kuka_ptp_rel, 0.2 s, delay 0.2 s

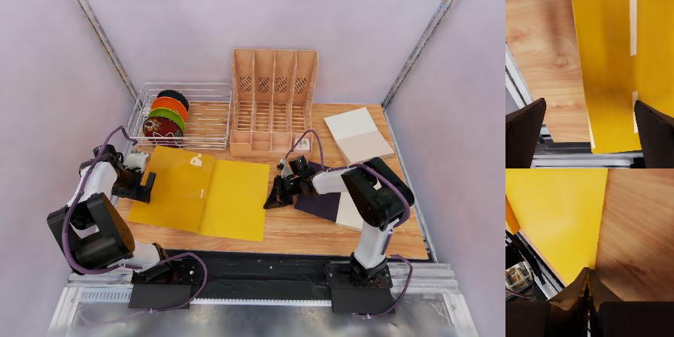R joints 30 109 47 4 -41 43, 237 -23 14, 1 76 -64, -1 -64 -76, 0. L joints 28 84 54 -45 6 39, 238 436 78, 28 4 -96, -20 -98 -9, 83. Camera -108 14 855, 51 2 -86, 1 -100 -1

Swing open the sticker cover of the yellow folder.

R: PTP_REL {A1 -0.14, A2 -0.02, A3 -0.01, A4 -0.11, A5 -0.07, A6 -0.16}
L: PTP_REL {A1 0.05, A2 0.07, A3 0.18, A4 -0.14, A5 -0.04, A6 0.15}
L: GRIP(83.3)
